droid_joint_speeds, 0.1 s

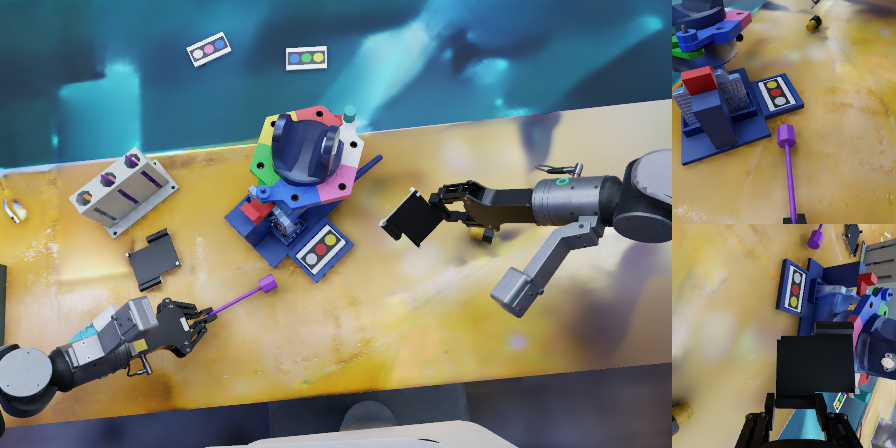R joints 86 80 -118 -115 -17 -25 17, 346 -148 134, 26 69 -68, 44 54 72, 37. L joints -69 89 130 -109 -36 -19 -17, 239 228 31, 30 -69 -65, -93 -37 -3, 5. Camera 151 -13 854, 25 3 -97, -9 -99 -6

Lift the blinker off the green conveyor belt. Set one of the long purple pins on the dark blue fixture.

[0.00, 0.00, 0.00, 0.00, 0.00, 0.00, 0.00, 1.00, 0.03, -0.05, 0.02, 0.03, 0.01, -0.03, 0.04, 1.00]
